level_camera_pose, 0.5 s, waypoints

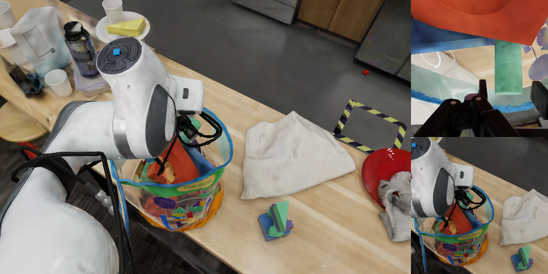R -51 581 418, 21 93 29, -63 -10 77, 51. Camera 882, 0 83 55, 100 0 0
R487645355521593529437490577051

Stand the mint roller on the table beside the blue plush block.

R489655360521593529439490578052
